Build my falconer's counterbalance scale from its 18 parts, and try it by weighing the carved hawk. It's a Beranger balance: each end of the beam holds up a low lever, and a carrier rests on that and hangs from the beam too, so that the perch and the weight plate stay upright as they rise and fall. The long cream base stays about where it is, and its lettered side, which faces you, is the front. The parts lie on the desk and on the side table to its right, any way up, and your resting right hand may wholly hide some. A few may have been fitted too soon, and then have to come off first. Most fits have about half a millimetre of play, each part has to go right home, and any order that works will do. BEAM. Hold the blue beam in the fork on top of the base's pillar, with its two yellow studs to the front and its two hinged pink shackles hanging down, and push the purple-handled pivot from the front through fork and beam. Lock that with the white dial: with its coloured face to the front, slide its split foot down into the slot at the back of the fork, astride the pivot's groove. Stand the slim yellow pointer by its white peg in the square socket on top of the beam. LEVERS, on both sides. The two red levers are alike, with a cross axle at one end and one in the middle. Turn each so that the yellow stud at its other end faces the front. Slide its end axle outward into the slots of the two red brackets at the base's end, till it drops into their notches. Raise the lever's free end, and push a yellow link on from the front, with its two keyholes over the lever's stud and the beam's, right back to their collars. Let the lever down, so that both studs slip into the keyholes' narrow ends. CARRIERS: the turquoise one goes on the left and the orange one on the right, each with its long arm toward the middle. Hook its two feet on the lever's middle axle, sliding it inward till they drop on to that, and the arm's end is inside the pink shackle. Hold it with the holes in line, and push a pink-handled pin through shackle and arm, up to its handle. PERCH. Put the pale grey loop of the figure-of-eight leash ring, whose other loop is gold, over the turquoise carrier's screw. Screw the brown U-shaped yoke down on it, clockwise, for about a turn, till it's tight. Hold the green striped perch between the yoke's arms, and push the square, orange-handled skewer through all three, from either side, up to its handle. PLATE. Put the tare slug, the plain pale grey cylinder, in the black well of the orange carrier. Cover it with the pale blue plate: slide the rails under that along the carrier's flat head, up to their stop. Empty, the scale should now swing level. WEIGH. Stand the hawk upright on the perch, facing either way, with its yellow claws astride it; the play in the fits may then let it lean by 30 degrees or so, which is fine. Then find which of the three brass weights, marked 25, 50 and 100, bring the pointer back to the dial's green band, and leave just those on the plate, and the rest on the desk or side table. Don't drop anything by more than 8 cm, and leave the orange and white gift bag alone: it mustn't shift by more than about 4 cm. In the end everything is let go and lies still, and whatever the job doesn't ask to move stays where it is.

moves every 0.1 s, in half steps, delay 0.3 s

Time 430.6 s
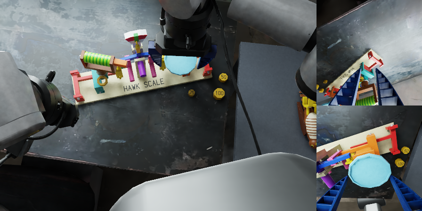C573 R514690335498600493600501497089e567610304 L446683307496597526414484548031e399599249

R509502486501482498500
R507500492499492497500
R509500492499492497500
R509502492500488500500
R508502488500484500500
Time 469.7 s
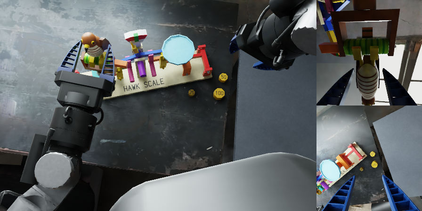C573 R549674333484597520586524455057e612616281 L466666339517501598402499517060e419657214

L495500475
L495498475
L495496477
L495496482
L494484479
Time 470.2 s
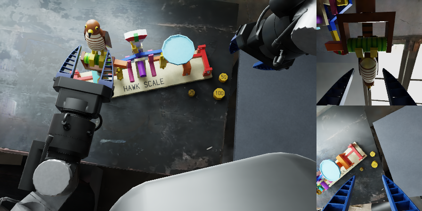C573 R549674333484597520586524455057e612616281 L466666335518501598402498518060e418656210

L493472475
L497464478
L499462483
L501476490
L503490497
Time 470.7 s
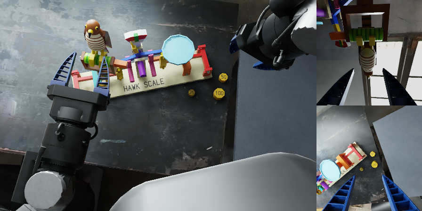C573 R549674333484597520586524455057e612616281 L464662330517501599402498517060e415654206

hold
hold
R496520501494508500500e492510504
R484572497482524498500e467532517
R473630487471538493500e440554529
R466658468467542485500e422560534
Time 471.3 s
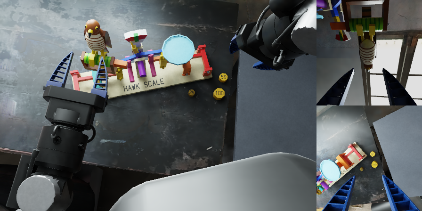C573 R549675333484597520586524454057e611617282 L464658327517501598402499517060e412651206

R471646461471534480500e419552530
R482598471482520484500e441534521
R491540489494508492500e472514510
R498508499
hold
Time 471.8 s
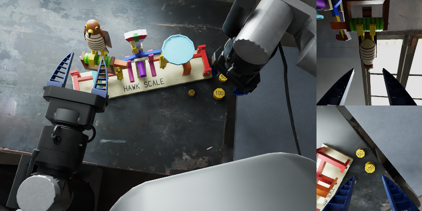C573 R544703328496600502569504428057e598627287 L464658327517501598402499517060e412651206

hold
hold
R502512501498500499484
R502524501500500500484
R504530501500500500491
R505532497
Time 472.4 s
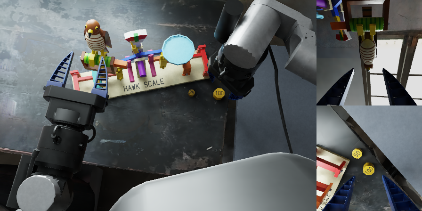C573 R543708327500600500567500426054e594629288 L464658327517501598402499517060e412651206

R503528499
R501526496
R501520498
R503518497
R503514499
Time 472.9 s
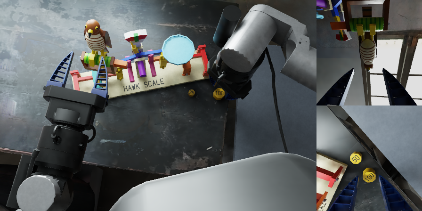C573 R543715327500600500567500426042e593631287 L464658327517501598402499517060e412651206

R503510499
R501506498
R501504498
R501502498501500498460
R502502501501500498460
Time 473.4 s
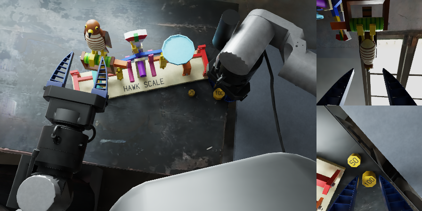C573 R543718327500600500567500426042e593632287 L464658327517501598402499517060e412651206

R501500498500498500472
R501500498500500500473
R500500500500500500473
R500500500500500500473
R500490500
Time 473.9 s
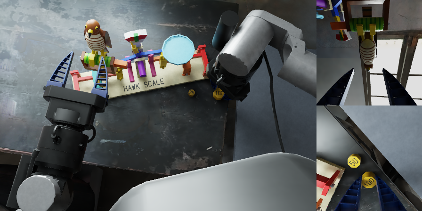C573 R543718327500600500567500426028e592633287 L464658327517501598402499517060e412651206

R500480500
R501458503
R498440506
R498432508
R498434508
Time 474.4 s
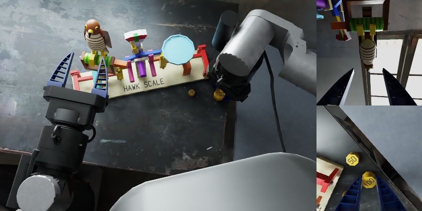C573 R543716326501600499567499426028e593632287 L464658327517501598402499517060e412651206

R499458508
R498482508
R499496502
hold
hold
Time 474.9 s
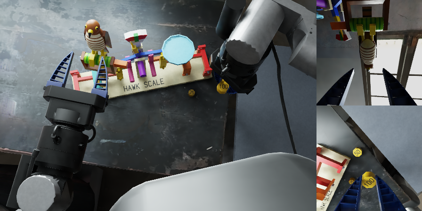C573 R543704327500600500567499426028e595626289 L464658327517501598402499517060e412651206

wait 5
R495488515502504501490e493492508
R480456548508512501490e481472525
R465414588514522502490e467446544
R453380611520528504490e457426553
R452364615521532507490e457416549
R457374593518528508490e463422536
R473412558513518506490e476446522
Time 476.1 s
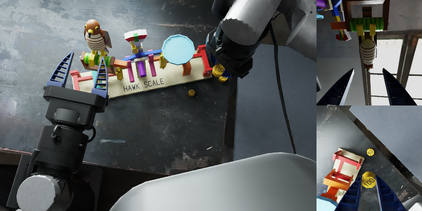C573 R538692338499600506558506419028e591620294 L464658327517501598402499517060e412651206

R490462524506506502490e491478508
R501494504
R504504501
R502504501
R502504501
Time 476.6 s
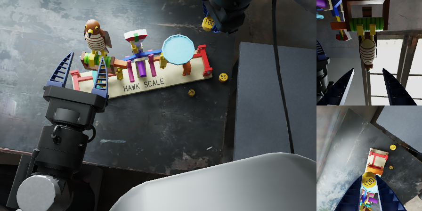C573 R530670354495598517543518412028e585607301 L464658327517501598402499517060e412651206

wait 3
R492508498498504499490e491502503
R473524493489516501490e465502510
R447540489482528503490e436502515
R433548487479534501490e417500517
R435544485480536498490e410496513
R448534492487532496490e420494508
R466518495493520496490e446494504
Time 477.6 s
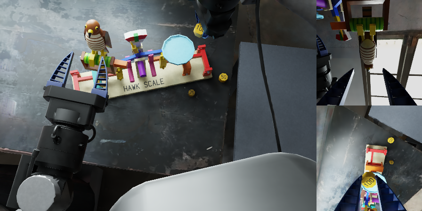C573 R524677352497600508529509405028e577607303 L464658327517501598402499517060e412651206

R487506500499508497490e477496501
R496498501
hold
hold
hold
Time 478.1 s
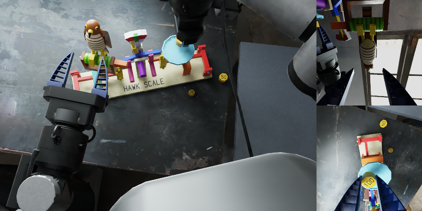C573 R515683350500600500511500401028e563607305 L464658327517501598402499517060e412651206

hold
R499504502
R497510501
R498514499
R498516499
R500510500
R500508500
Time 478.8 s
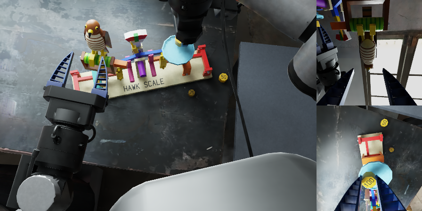C573 R515683350500600501511501401028e563607305 L464658327517501598402499517060e412651206

R500510500
R501512498
R501512498
R501508498
R501504498
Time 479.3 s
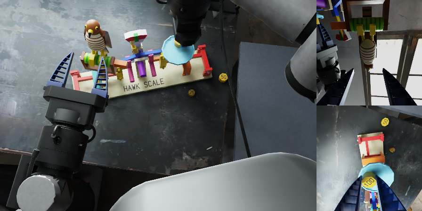C573 R514685350500600501511501401028e562608304 L464658327517501598402499517060e412651206

hold
hold
hold
hold
hold
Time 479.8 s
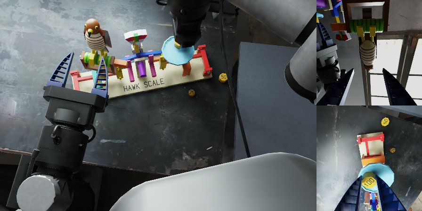C573 R514686350500600501511501401028e562608304 L464658327517501598402499517060e412651206

R500502500501500498514
R500502500501500498509
R500500500500500500507
hold
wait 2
R500490500
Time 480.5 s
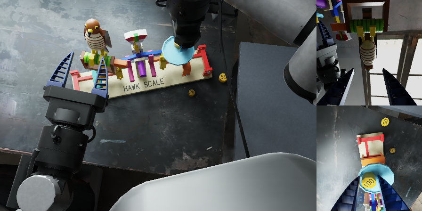C573 R514687350501600501511501401037e562608304 L464658327517501598402499517060e412651206

R500482500
R498472499
R496468501
R497462501
R497456501
